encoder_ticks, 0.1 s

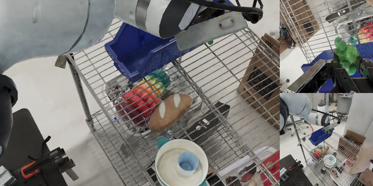R joints 4 47 13 -84 -20 149 -47, 781 205 190, 34 7 -94, -91 29 -31, 32. Camera 388 -187 825, 25 43 -87, 87 -49 0
2097,2580,2195,1090,1824,3746,1511,32

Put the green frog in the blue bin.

2201,2662,2165,1227,1780,3687,1531,0
